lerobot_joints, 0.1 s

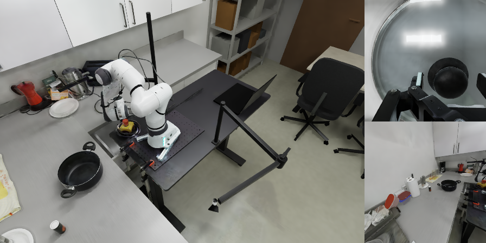R joints -87 68 0 -113 32 179 -27, -24 -461 -142, 0 5 -100, 100 -1 0, 72. Camera 498 707 1187, -50 -48 -72, -70 72 0
{"j1.pos": -86.5, "j2.pos": 68.0, "j3.pos": -0.5, "j4.pos": -112.5, "j5.pos": 32.0, "j6.pos": 178.9, "j7.pos": -27.2, "grip.pos": 86}

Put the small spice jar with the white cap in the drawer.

{"j1.pos": -86.6, "j2.pos": 67.8, "j3.pos": -0.3, "j4.pos": -113.0, "j5.pos": 31.8, "j6.pos": 179.1, "j7.pos": -27.3, "grip.pos": 85}
